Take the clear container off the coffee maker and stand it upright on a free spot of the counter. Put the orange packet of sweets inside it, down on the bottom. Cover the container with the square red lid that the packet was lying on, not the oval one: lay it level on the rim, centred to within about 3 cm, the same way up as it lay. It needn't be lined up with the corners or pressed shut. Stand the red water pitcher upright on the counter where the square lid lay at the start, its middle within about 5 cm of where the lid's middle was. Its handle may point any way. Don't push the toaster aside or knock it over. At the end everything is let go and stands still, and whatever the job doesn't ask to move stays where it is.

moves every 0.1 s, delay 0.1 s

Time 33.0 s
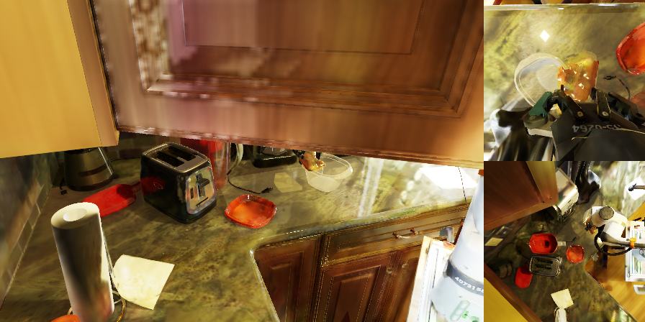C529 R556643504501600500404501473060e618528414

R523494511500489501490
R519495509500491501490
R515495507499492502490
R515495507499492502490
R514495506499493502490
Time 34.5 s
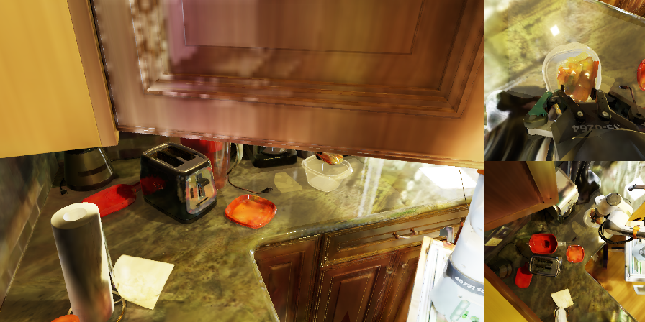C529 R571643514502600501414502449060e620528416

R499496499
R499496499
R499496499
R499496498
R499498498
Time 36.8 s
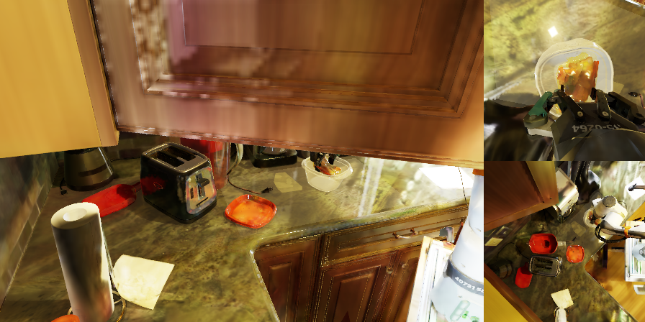C529 R571656513501600498414499448060e615531421

R499521506
R500520506
R500518506
R500518506
R499517506
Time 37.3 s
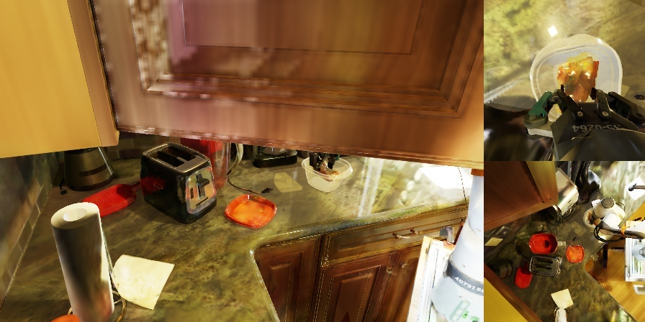C529 R571661513501600498414499448060e613532423

R499518505
R499515505
R500512505
R500510506
R500508506503499501514
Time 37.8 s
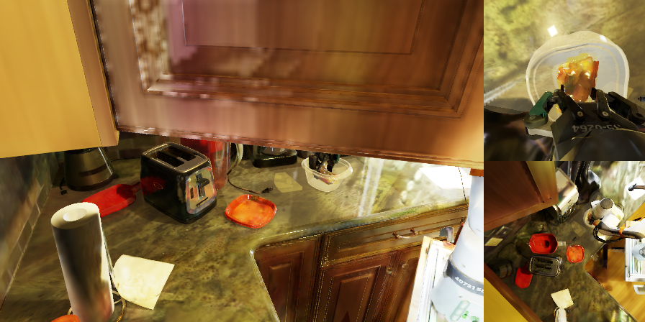C529 R571664514501600498414499448060e612533424

R500507504502499500508
R500505502501499500508
R499502501
hold
hold
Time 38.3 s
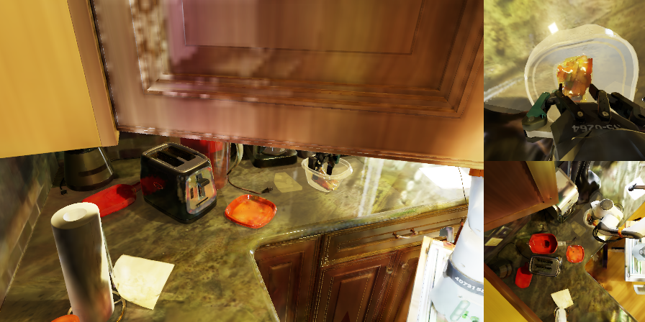C529 R571666515500600500415500447068e612533425

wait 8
R500485500
R500470500
R500447499
R501429497
R492433490499498499500
R483445482500496498500
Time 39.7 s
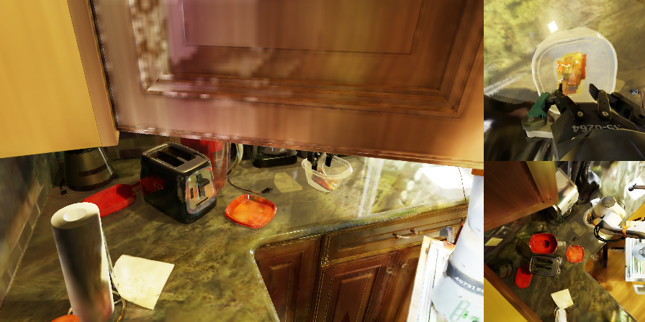C529 R569654516498600500416499446068e615531422

R475461477499494497500
R467478473499493496500
R464488474499492496500
R463493475500491496500
R474495482500494496500
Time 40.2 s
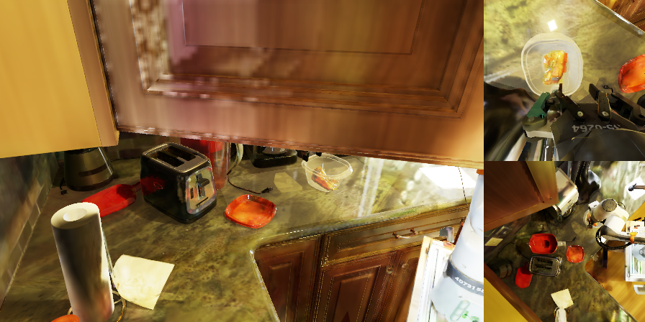C529 R556642508497600500422498437068e618528416

R474497483500494496500
R473499483500494496500
R467500481500492496500
R473501486500494496500
R471504486500493496463
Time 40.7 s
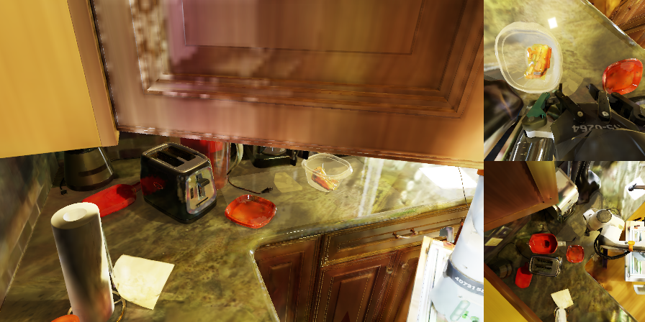C529 R543642500496600500429497429068e615528415

R470506486500493495463
R465509484500492495466
R472507488500494496476
R471510488501494496486
R470513488501494496500
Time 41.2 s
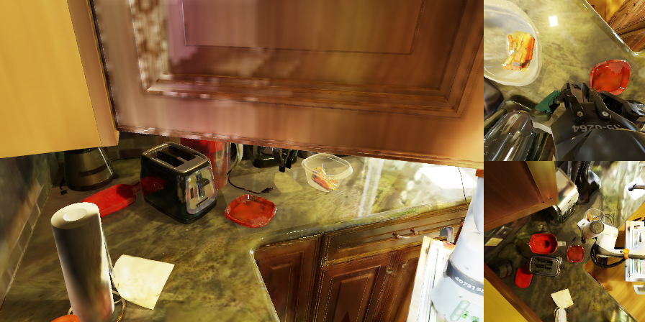C529 R531644493497600499437497423033e610530415

R467515487501493496500
R471513490501494497500
R473513493502495497500
R477512496502496497500
R479511498502496497500
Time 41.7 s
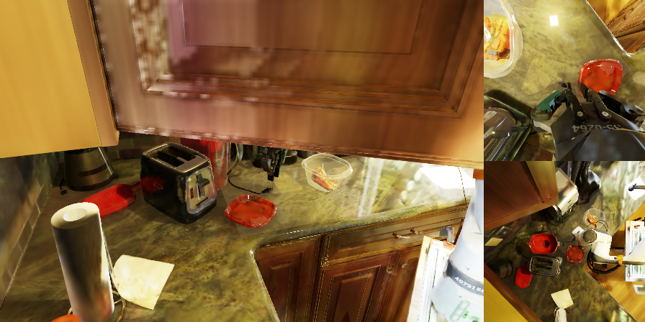C529 R520649486498600498443497418030e604533417

R481510499502497498500
R484509500503497498500
R487507501503498498500
R489506501503498498500
R490505501502498498500
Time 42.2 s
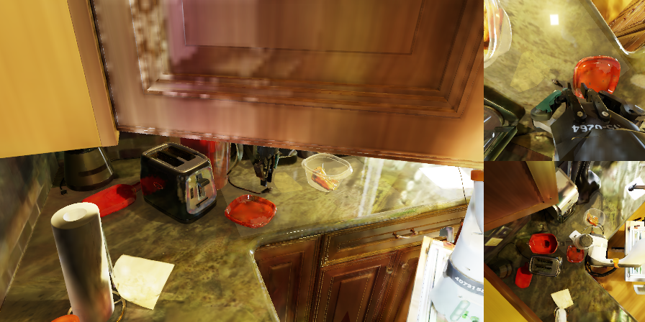C529 R514652484498600498447497416030e600535418

R490505502502498498500
R490505502503498498500
R492504502503499498500
R494503503503499498500
R496502504502500498500
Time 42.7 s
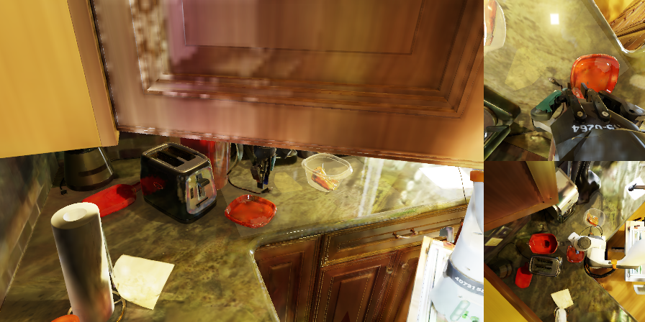C529 R511654483499600498448497415030e599536418

R497501505
R498501505
R498501504
R499501503
R499501502
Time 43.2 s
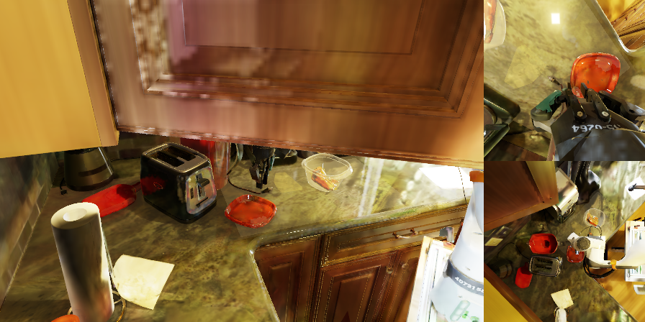C529 R511654483499600499449498414030e598537418

hold
hold
R502499500
R503499500
R502499499
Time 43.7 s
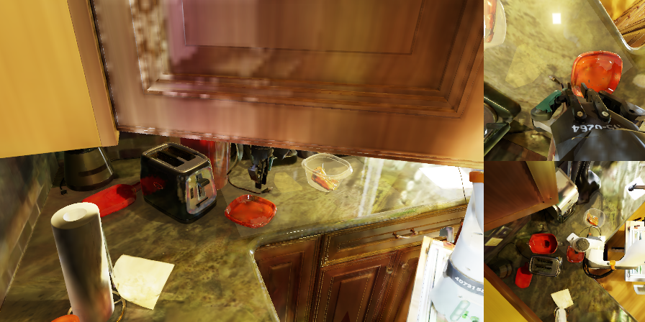C529 R510654484500600500448500415030e597537419

R502499499
R501499498
hold
hold
hold
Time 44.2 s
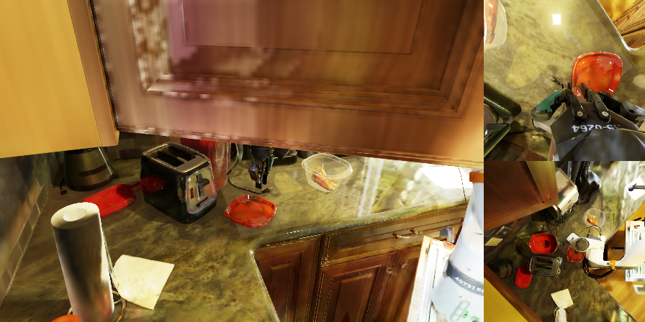C529 R510654484500600500448500415030e597538419

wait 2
R502509500500498500500
R503520500500497500500
R503530500500496500500
R503538501501496501500
R501536502501496502500
R500531502501496502500
R500524502501497502500
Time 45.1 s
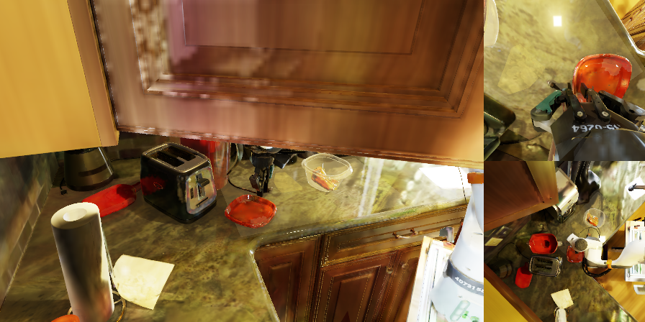C529 R512663483502600499449500414030e594540420

R499519502501497503500
R499512502501497503500
R499508502501498503500
R499506501501498503500
R499505501501498503500
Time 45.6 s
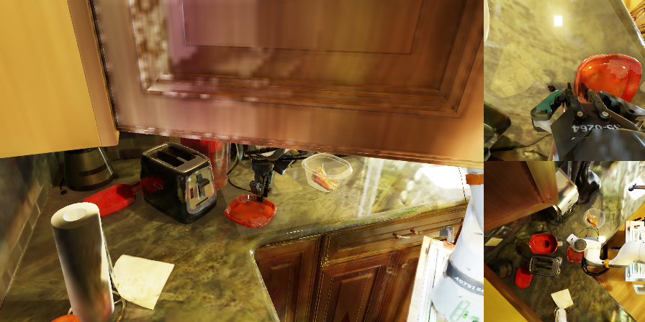C529 R512668483503600499450501413030e592542421

R499505501501498503470
R499505501501498503470
R500504500500498502473
R501503500500499502484
R501502499499499501490
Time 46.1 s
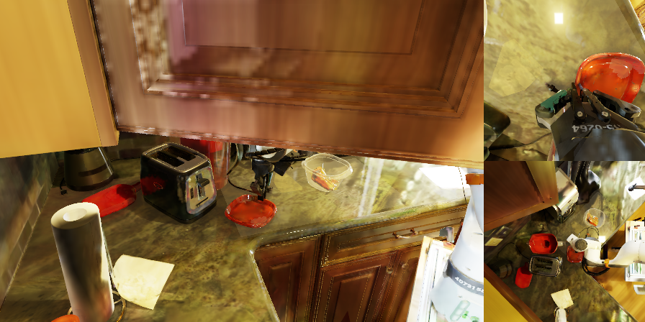C529 R511669484501600501451501413010e592542421

R501502499499500501491
R501502498499500501491
R501501498
R501501498
R501501498
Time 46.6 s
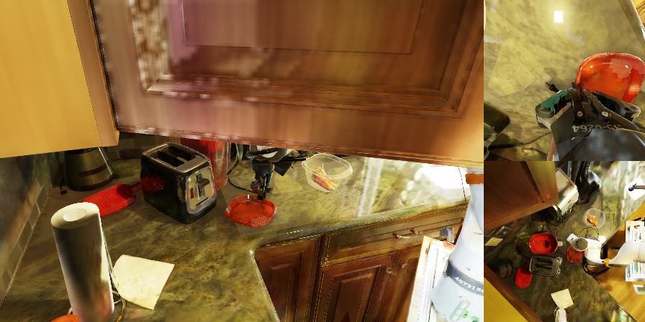C529 R511669484500600500452500412010e593542422

R501501498
R502486498
R503471499
R509449501
R515428504
R514437504
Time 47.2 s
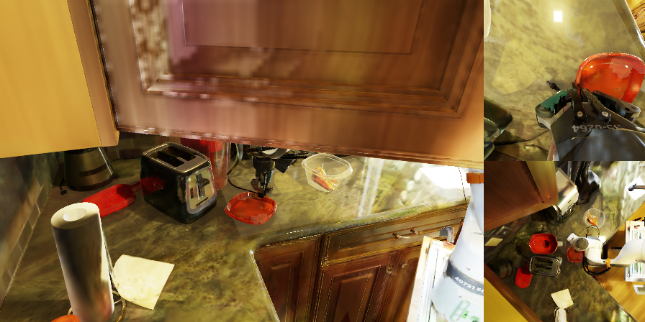C529 R512664484499600500452500413010e595540421

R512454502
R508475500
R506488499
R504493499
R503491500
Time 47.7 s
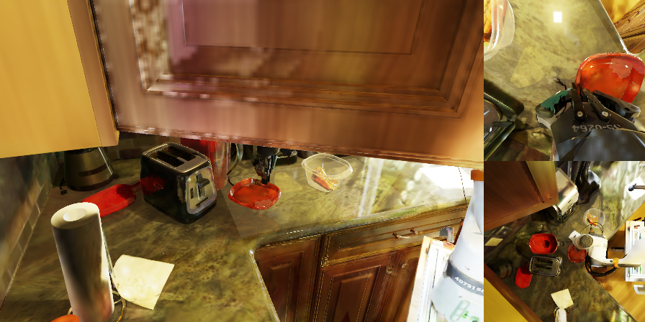C529 R514652485498600500451499413010e601535418

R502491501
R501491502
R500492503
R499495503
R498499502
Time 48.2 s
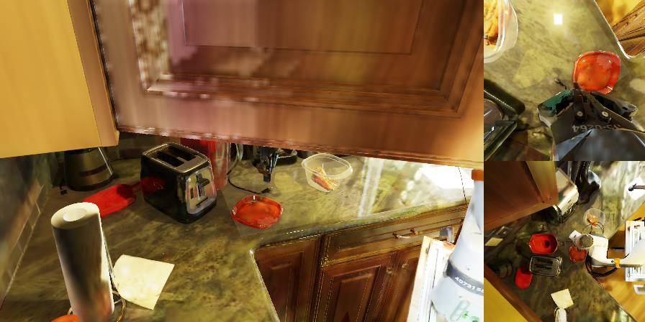C529 R515650485499600499452499412000e601535417

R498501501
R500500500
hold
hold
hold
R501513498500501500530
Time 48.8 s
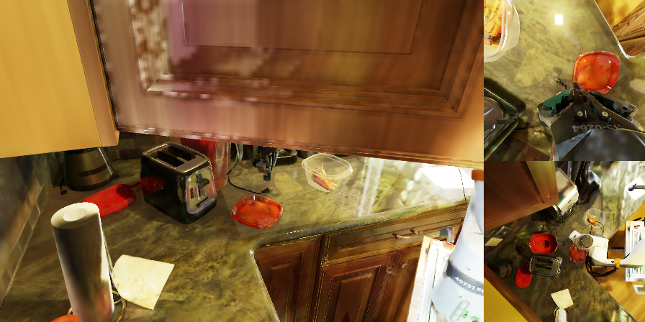C529 R515650485500600500452500412000e601535417

R501525496500502500530
R502536494500503500527
R501541495501504501517
R499539496501504501508
R498533498501503502500
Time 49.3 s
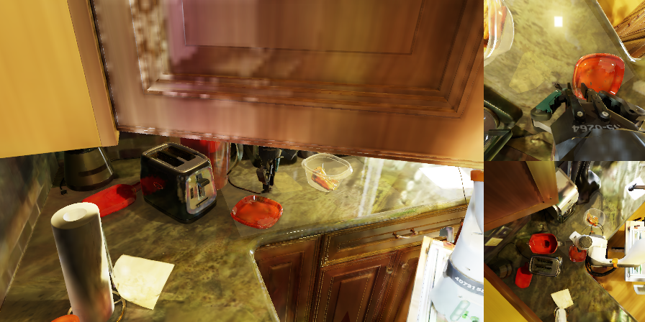C529 R517657483501600499451500413031e600536418

R497527499501502502500
R497522500501502502500
R497519500501502502500
R497516500501502503500
R496516500501502503500
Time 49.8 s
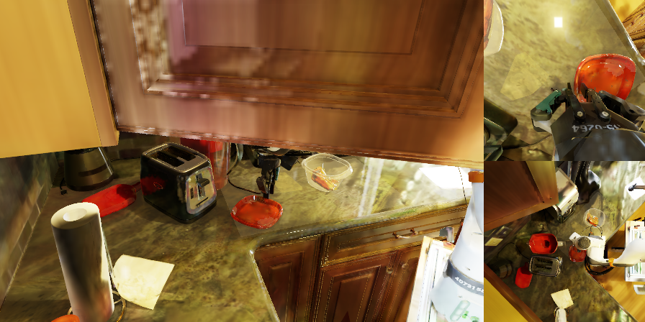C529 R517664483502600499450500413031e597538420

R497516500501502503500
R497516500501502503500
R497515499501502503500
R497512499501502503500
R497509499501502502500
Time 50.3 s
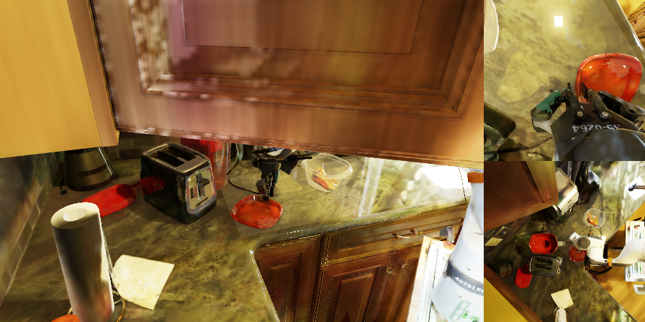C529 R517667483502600499450500413031e596539421

R496507499501502502500
R496507499501502503500
R497507499500501502470
R499505499500501501470
R499503499499501501474
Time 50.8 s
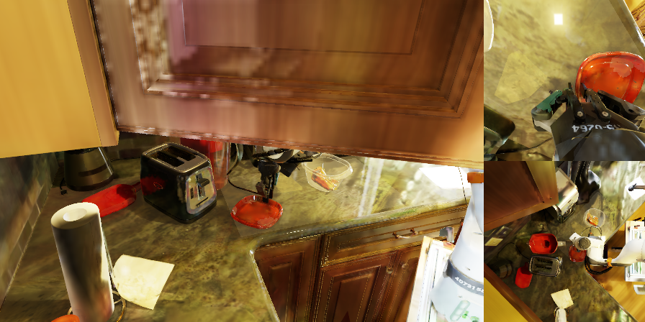C529 R516669483501600501449501414022e595540421

R499500499499501501484
R499500499499500501490
R500500499500500500490
R500500500500500500490
hold
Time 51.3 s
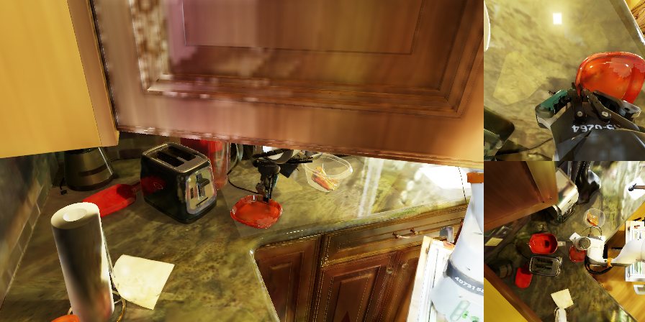C529 R516669483500600500449500414010e595540421

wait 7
R501490500
R501480500
R503467501
R506456502
R512447503
R516442504
R515455503
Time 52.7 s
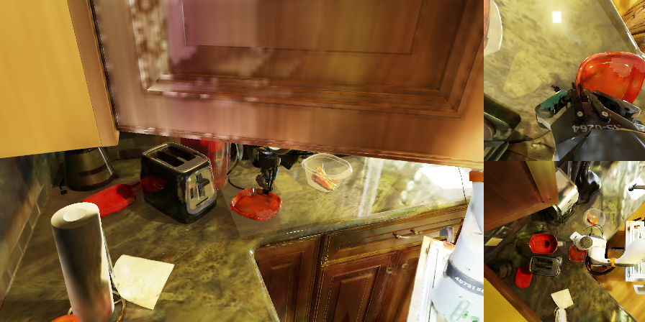C529 R516660484498600501448500415010e599537419

R512470502
R510484500499498498491
R508492499499497497491
R508494499499497497491
R507494499500497497491
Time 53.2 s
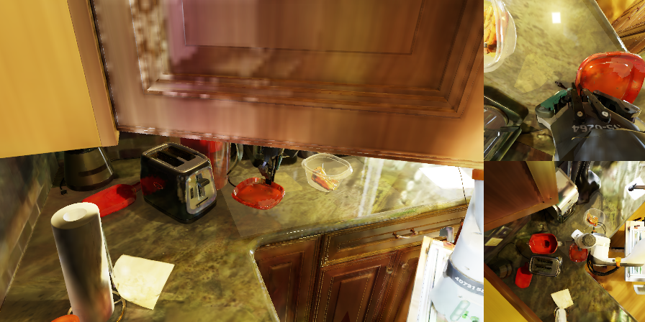C529 R518652485498600500447499415010e603534417

R506493501
R504493501
R502494501
R500497500
hold
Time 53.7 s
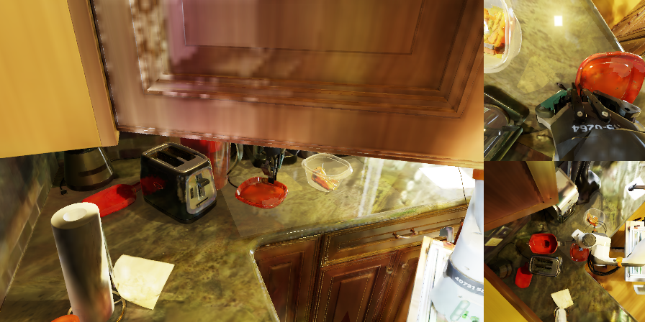C529 R520651485500600500449500414010e604533416

R498501500
R498501500
hold
hold
hold
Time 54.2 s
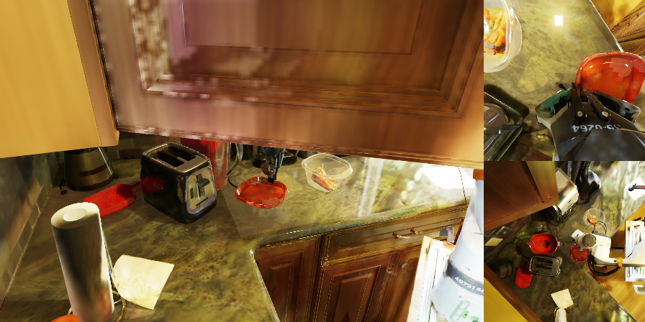C529 R520650484500600500449500414010e604533416

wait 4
R511495508500502500491
R523490514500504500491
R522490513499503500491
R528485514499503501491
R533481515499503501491
R539479516499504501491
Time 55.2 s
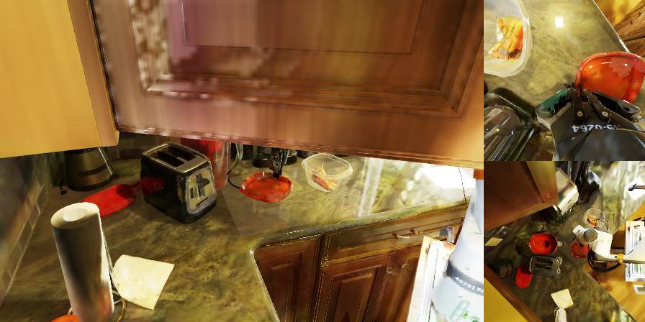C529 R526648490501600501446501416010e606532417

R533483511499503501491
R535485510499503502491
R538487509499503502491
R542487512499503502491
R536489508499503502491
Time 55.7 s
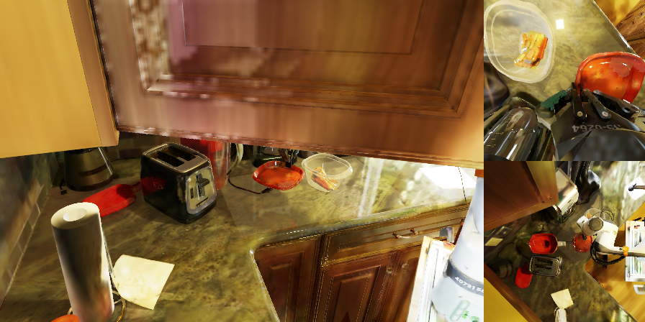C529 R537643499501600501441501419010e611530416

R537490509499503502491
R538492509499503502491
R542493512499504502491
R535494508499503502491
R536496509499503502491
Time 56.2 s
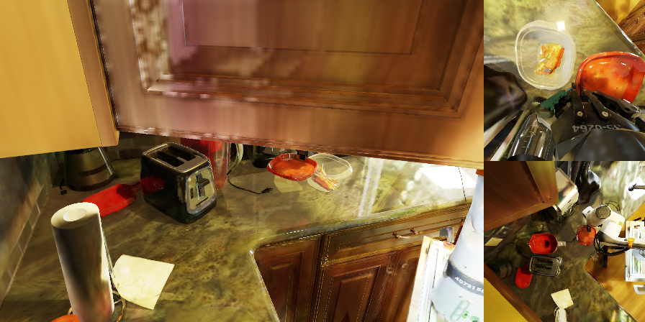C529 R551640507501600501437501422010e616529416

R537497510499503502491
R541498512499503502491
R534498509499503502491
R534498509499503502491
R535498510499503502491
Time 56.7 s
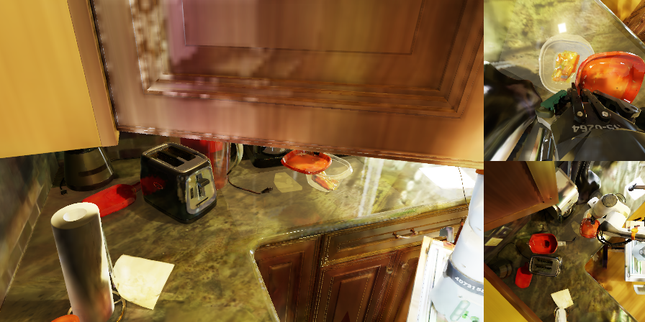C529 R565639514502600500433502426010e619528417

R538499513499504503491
R532499509500503503491
R532499511499503503491
R532500512499503503491
R533501513499504503491
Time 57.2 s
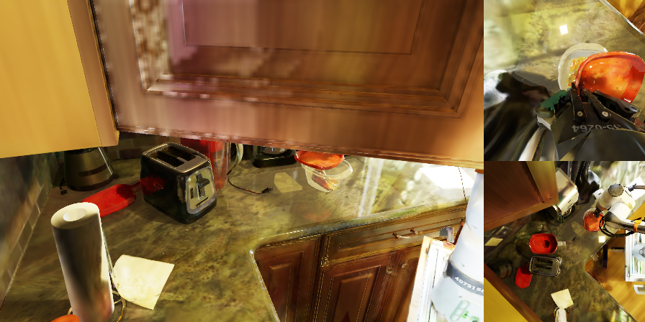C529 R578639521503600501430502429010e621528418

R526501511499503503491
R516510507499502503491
R506517503499501503491
R501522502500500503491
R500521502500500503491
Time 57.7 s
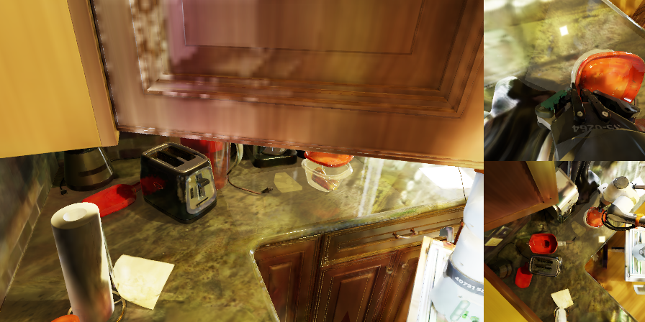C529 R588640525503600499427502431010e622529420

R499520503501500503491
R499518502501500504491
R499516502502500504491
R499512501502500504491
R499512501502500503491
